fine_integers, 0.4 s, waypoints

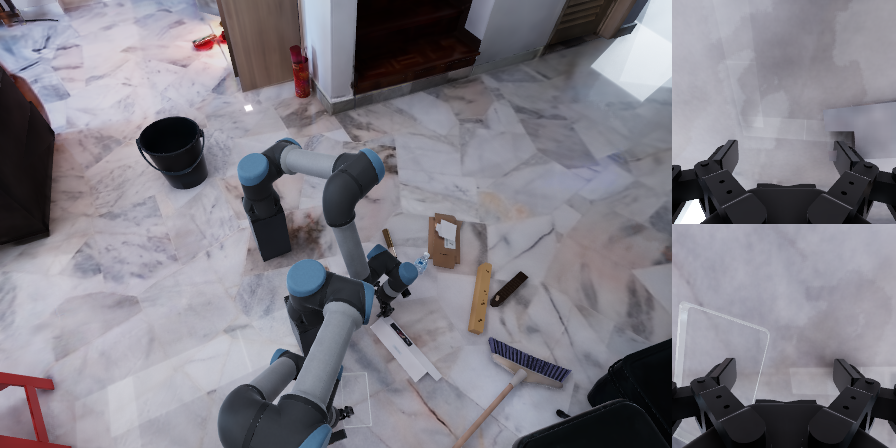R -49 -556 24, 25 -4 -97, -96 14 -26, 85. L 282 -239 20, -36 12 -93, -3 -99 -11, 85. Camera -139 -738 1451, 26 54 -80, 90 -44 0
-4851,-55641,2411,-19382,22337,-2922,8495,28226,-23869,1955,-29741,139,5541,8489

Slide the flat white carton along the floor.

-4845,-55640,2411,-19379,22339,-2922,8493,33141,-31023,2439,-29750,137,5526,8490
